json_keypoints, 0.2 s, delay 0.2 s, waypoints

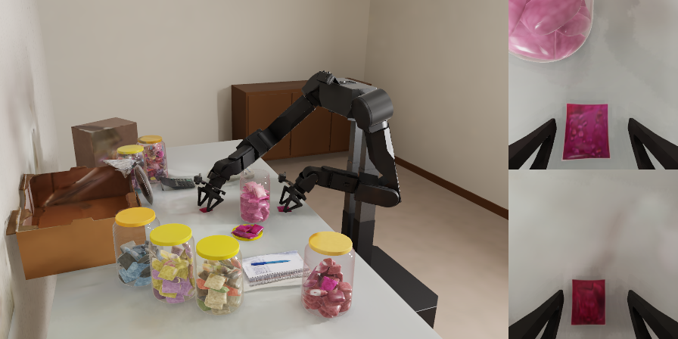R 591 -61 21, 53 17 -83, 31 -95 0, 65. L 281 43 19, 63 -13 -77, -19 -98 1, 73. Camera 981 1630 809, -32 -88 -34, -94 34 0
{"right": {"points": [527.4, -81.5, 120.5, 577.8, -20.3, 20.8, 604.2, -101.4, 20.9]}, "left": {"points": [204.9, 58.7, 110.4, 271.8, -2.6, 19.2, 289.2, 88.6, 17.9]}}

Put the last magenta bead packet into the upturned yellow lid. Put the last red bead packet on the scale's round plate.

{"right": {"points": [524.7, -78.4, 113.2, 573.5, -15.6, 13.4, 600.4, -98.3, 12.4]}, "left": {"points": [205.0, 64.4, 105.4, 270.3, 3.1, 12.8, 288.9, 95.2, 12.5]}}
